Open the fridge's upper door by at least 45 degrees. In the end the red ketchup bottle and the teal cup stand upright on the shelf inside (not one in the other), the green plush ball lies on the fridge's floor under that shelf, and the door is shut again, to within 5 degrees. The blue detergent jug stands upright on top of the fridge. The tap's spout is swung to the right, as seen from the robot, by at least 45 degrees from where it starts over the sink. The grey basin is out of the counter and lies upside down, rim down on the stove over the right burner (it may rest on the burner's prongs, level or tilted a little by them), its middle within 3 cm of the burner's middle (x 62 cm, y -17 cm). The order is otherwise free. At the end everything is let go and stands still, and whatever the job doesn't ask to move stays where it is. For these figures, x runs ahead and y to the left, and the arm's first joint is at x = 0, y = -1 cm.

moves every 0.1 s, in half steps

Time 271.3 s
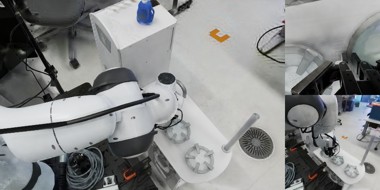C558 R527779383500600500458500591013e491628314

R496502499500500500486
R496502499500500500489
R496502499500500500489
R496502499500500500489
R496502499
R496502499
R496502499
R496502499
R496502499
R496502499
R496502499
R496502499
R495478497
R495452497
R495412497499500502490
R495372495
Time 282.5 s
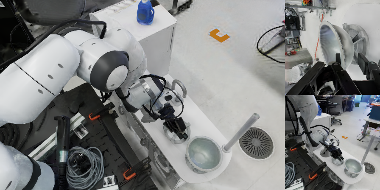C558 R550753345557548433466588534036e470619347

R516500521497496488500
R511504518497496490500
R506506513500496492500
R504504507
hold
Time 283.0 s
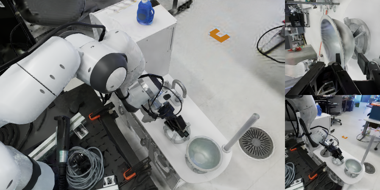C558 R552754347561544434470590532036e469622348

R502496499
R501496498
R501496498
R499496496
R498498499
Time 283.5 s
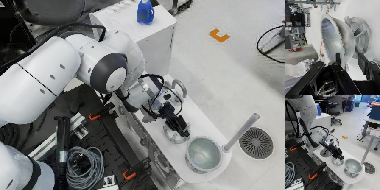C558 R552754347561543434471590532036e468622348

R498498499
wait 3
R509502489
R518506483
R525510477
R527514478
R526518482
R520520490
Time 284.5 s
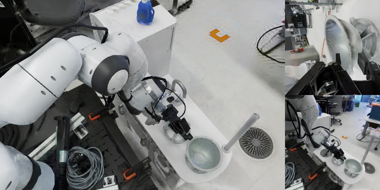C558 R555753343561542433472591532036e470622346

R519524495
R517526495
R517528495
R519530495
R516528498
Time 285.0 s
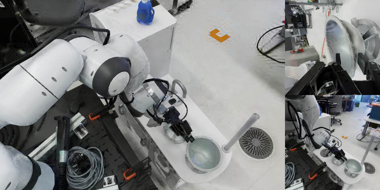C558 R557753341561542433472591532036e471623345

R515526500
R512524505
R510522508
R510522508
R509518504
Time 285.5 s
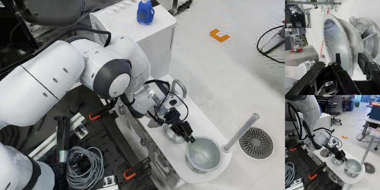C558 R558755341561543433472590533036e471624345

R507514502
R504508501
hold
hold
hold
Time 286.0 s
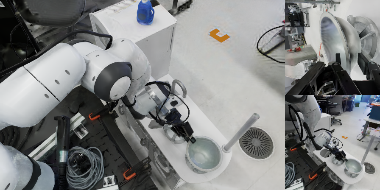C558 R559757341561544434470590533036e472626344

R498496501
R498496499
R498496499
R498496499
R498496499
R498496499
R498496499
R498496499498500501464
R498496499498500501464
R498496499498500501468
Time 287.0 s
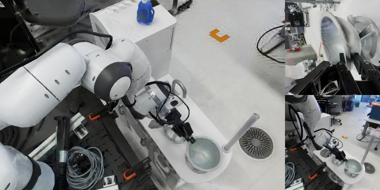C558 R559757341561544434470590532022e472626344

R498496499500500500478
R498496499500500500488
R498496499500502500493
R498498499500502500493
R498498499500502500493
R498498499
R498498499
R498498499
R498498499
R498498499
R498498499
R495498497
R495498497
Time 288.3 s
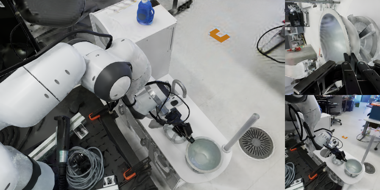C558 R559757341561544434470590532007e472626344

R495500497
R498500499
hold
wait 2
R502482499491492511493
R503466497481486520493
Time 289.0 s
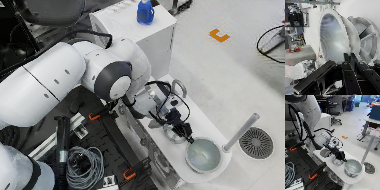C558 R559756341560544434468590530007e472624344

R510442485472480528493
R517424472469478531493
R529416455468476534493
R538414442468474536493
R541428439468472536493
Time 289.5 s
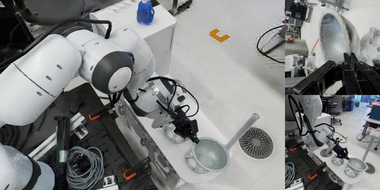C558 R562743335559542431448585508007e473614343

R538444442471470537493
R525470464455458556493
R514488484440446575493e501476496
R508500500427438589493e497488503
R508504508422432594493
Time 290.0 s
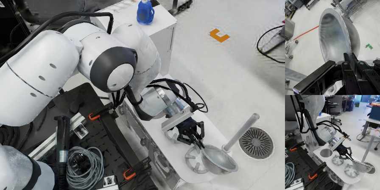C558 R565737328558543431422552466007e476606340

R511504509418432595493
R511504511418430595493
R513502511418430595493
R513502511418430595493
R513502511419430597493e497498503
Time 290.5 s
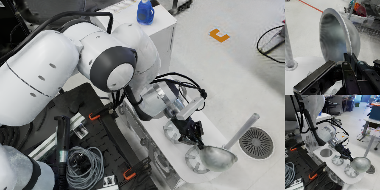C558 R565737328559542431436473428007e476606340

R513504511419432597493e497498503
R513504509417432597493
R513504509417432597493
R511504509418432595493
R511504509418432595493
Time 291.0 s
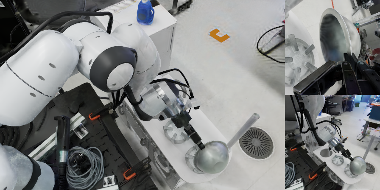C558 R565737329560543432502415448007e475606340

R506510515444450567493
R500514521467468540493
R490524532486482518493e491518513
R483532538494490510493
R479542543497492503493
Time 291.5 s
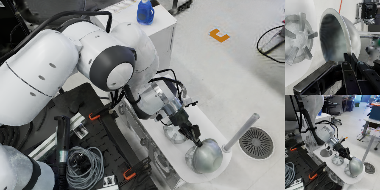C558 R563739331560544433528410466007e475606341

R475552544
R477560544
R483566542
R486576541502498499493
R488586539
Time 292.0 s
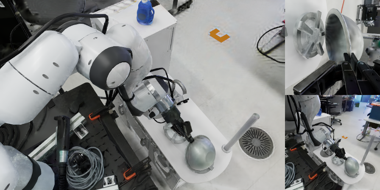C558 R556745338561544434531410469007e472611344

R492590531507500502493
R497590526509500504494
R505572519509500502500
R512566515512500505500
R516566514514500506500
